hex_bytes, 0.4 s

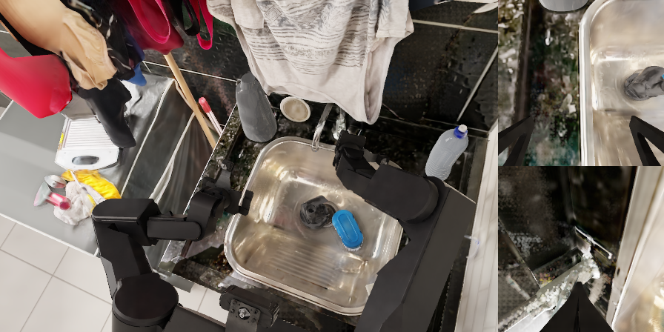R 99 975 543, 8 61 79, -31 77 -56, 0. L -230 964 404, 24 80 54, 92 0 -40, 99. Camera 1029, -17 88 44, 98 19 0

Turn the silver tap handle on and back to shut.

7D78C27508B07E67F5FFF800800800800800800033
